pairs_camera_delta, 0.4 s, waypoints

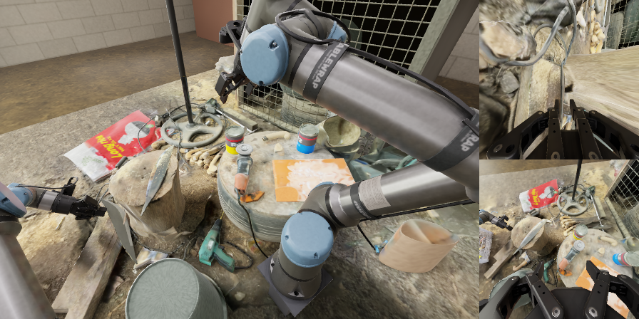R -12 -184 656, -28 42 86, 80 -39 45, 88. L -606 232 982, 79 34 51, 56 -74 -37, 26. Camera 919, -1 -75 -66

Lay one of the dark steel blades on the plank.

L: position x=+23 y=+10 z=+15 rotation rx=-0.1 ry=+0.1 rz=-0.1 grip=-1
